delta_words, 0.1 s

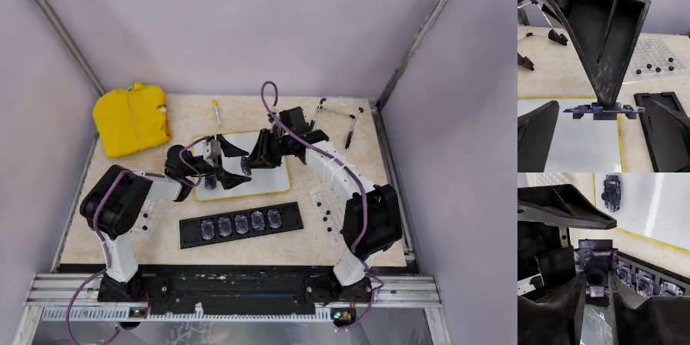R -11 753 428, -73 64 23, 67 74 6, 22. L -26 765 425, 99 -10 11, 10 -3 -99, 87. Camera 931, 2 89 46, 100 -2 0

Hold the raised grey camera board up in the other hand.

R right 0 tipaway 0 close 22 L away 1 tipaway 0 open 1
